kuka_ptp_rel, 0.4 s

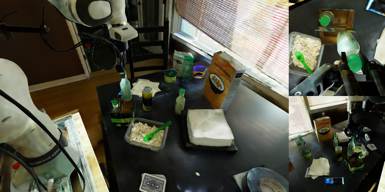R joints 2 -24 19 -155 10 132 47, 357 134 285, 0 1 -100, 55 84 1, 25. Camera 153 -392 625, 39 65 -65, 84 -53 -4

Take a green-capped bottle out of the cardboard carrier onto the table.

PTP_REL {A1 -0.95, A2 9.00, A3 3.70, A4 7.20, A5 -2.43, A6 1.85, A7 5.06}
GRIP(0.4)
